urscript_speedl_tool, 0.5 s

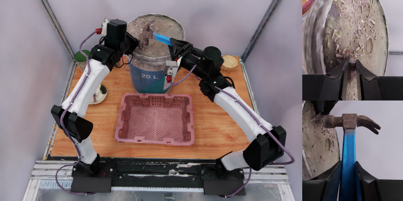R 67 527 575, -79 -8 61, 15 -99 6, 25. L -78 582 650, 17 42 89, 61 -76 24, 14. Camera 968, -2 86 51, 100 2 0

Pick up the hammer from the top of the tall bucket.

speedl(in_tool([0.001, 0.009, -0.002, -0.02, 0.00, -0.01]), a=5) # right
rq_move(255) # right
speedl(in_tool([0.043, 0.023, -0.218, -0.31, -0.10, 0.80]), a=5) # left
rq_move(255) # left
